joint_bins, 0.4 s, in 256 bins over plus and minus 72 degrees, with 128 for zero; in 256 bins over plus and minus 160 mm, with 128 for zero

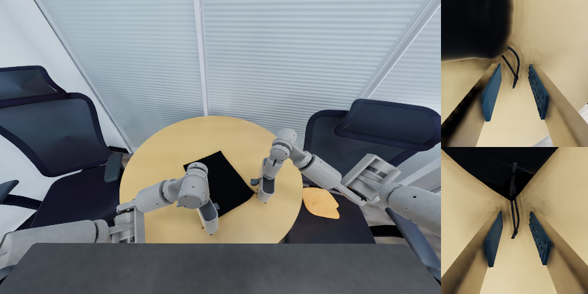R joints -38 80 36 -90 44 110 -19, 394 -189 17, 9 -1 -100, 97 -24 9, 29. L joints -118 -110 164 -97 -34 119 -30, 253 57 18, -13 -3 -99, -87 -47 12, 29. Torso joints 117. Base. Camera 60 0 653, 72 0 -70, 0 -100 0

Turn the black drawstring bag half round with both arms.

128 128 128 128 128 128 128 77 130 127 127 128 132 130 130 76 128 128 128 128
